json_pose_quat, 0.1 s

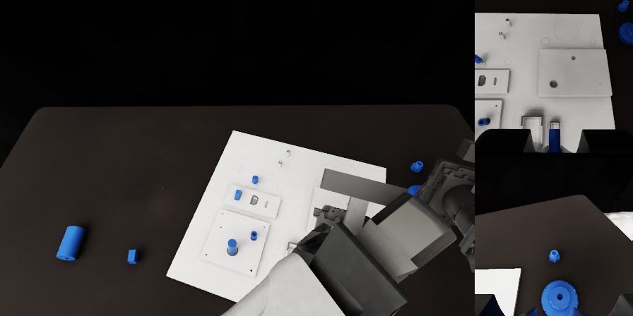R 443 -418 66, 81 -29 -51, -34 -94 0, 45. L 308 -173 102, 55 -21 -81, -33 -94 2, 11. Camera 175 -36 559, 59 0 -80, 0 -100 -1
{"right": {"position": [0.443, -0.418, 0.066], "rotation": [0.085, 0.855, -0.152, 0.489], "gripper": 0.045}, "left": {"position": [0.308, -0.173, 0.102], "rotation": [0.062, 0.938, -0.155, 0.303], "gripper": 0.011}}

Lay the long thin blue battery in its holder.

{"right": {"position": [0.435, -0.421, 0.052], "rotation": [0.090, 0.861, -0.164, 0.474], "gripper": 0.044}, "left": {"position": [0.307, -0.176, 0.064], "rotation": [0.049, 0.941, -0.155, 0.296], "gripper": 0.000}}
